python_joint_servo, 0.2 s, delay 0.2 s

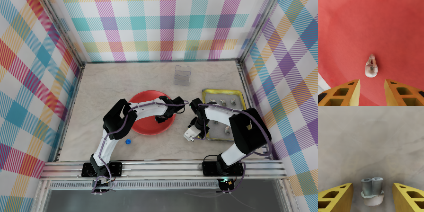R joints 25 90 43 -45 -8 -111, 193 -193 15, -10 10 -99, 70 71 0, 43. L joints -54 123 90 -55 -33 15, 310 29 47, 44 31 -84, -81 -27 -52, 27. Camera -168 -3 946, 50 2 -86, -1 -100 -2
right.servo_j([0.432, 1.573, 0.748, -0.784, -0.134, -1.929])
right.gripper.move(0.043)
left.servo_j([-0.950, 2.154, 1.562, -0.963, -0.575, 0.259])
left.gripper.move(0.027)

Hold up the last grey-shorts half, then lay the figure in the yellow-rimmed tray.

right.servo_j([0.432, 1.571, 0.759, -0.803, -0.127, -1.925])
right.gripper.move(0.045)
left.servo_j([-0.941, 2.144, 1.500, -0.864, -0.587, 0.282])
